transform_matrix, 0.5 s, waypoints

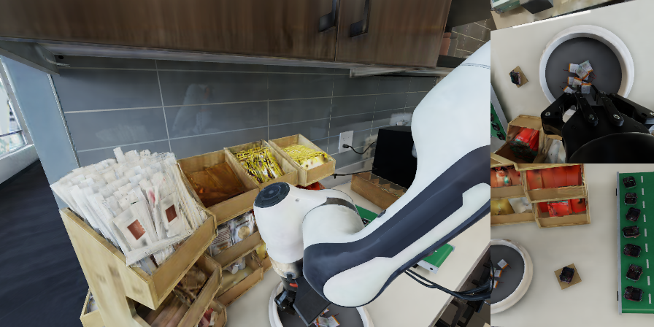R 390 196 38, -6 -28 -96, 7 96 -28, 30. Camera 167 491 528, 81 -49 -32, -53 -85 -4
matrix: -0.995 0.075 -0.062 0.390 0.089 0.956 -0.280 0.196 0.038 -0.284 -0.958 0.038; gripper: 0.030

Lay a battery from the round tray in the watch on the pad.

matrix: -0.995 0.076 -0.058 0.390 0.089 0.958 -0.273 0.196 0.034 -0.277 -0.960 0.035; gripper: 0.028
